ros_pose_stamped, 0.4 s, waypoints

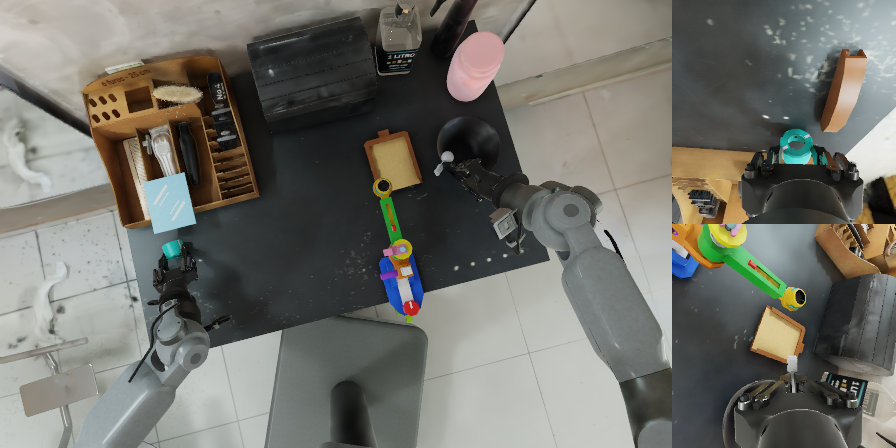R 696 -88 157, 41 49 -76, 50 58 64, 7. L 437 493 27, 61 37 -70, -53 85 0, 45. Camera 421 114 1150, 12 1 -99, 14 -99 1
right_pose: {position: {x: 0.6964, y: -0.0883, z: 0.1574}, orientation: {x: 0.328, y: 0.880, z: 0.323, w: 0.115}}
right_gripper: {position: 0.0067}
left_pose: {position: {x: 0.4374, y: 0.4934, z: 0.0271}, orientation: {x: -0.252, y: 0.887, z: 0.105, w: 0.373}}
left_gripper: {position: 0.0448}

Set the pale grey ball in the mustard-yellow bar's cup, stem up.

right_pose: {position: {x: 0.6776, y: -0.0537, z: 0.1722}, orientation: {x: 0.515, y: 0.743, z: 0.425, w: 0.039}}
right_gripper: {position: 0.0000}
left_pose: {position: {x: 0.4375, y: 0.4935, z: 0.0271}, orientation: {x: -0.252, y: 0.887, z: 0.105, w: 0.372}}
left_gripper: {position: 0.0301}
